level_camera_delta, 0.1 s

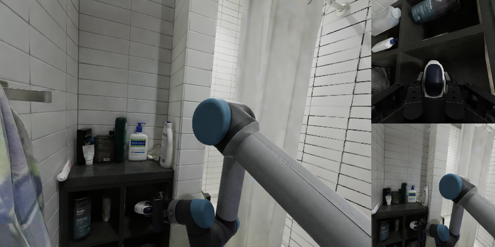R -122 428 584, -71 43 56, -16 -87 46, 30. Camera 576, 1 9 100, 100 -8 0

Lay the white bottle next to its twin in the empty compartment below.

R498527504515500505470
